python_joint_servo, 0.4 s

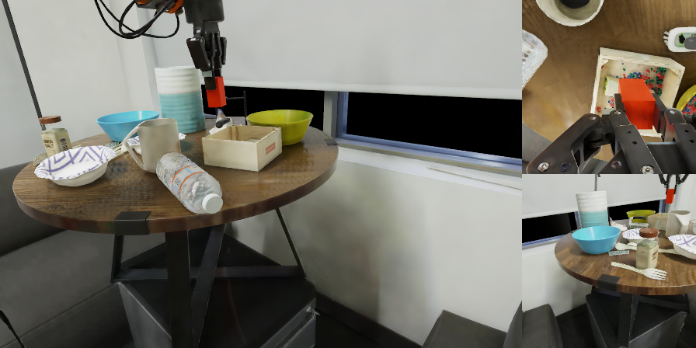R joints -19 6 10 -99 -3 105 62, 584 -107 173, 3 -2 -100, 94 34 2, 29. Camera 93 -595 238, 74 56 -37, 59 -81 -5
arm.servo_j([-0.330, 0.113, 0.172, -1.722, -0.059, 1.826, 1.086])
arm.gripper.move(0.029)

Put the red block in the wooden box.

arm.servo_j([-0.319, 0.259, 0.170, -1.592, -0.070, 1.811, 1.191])
arm.gripper.move(0.000)
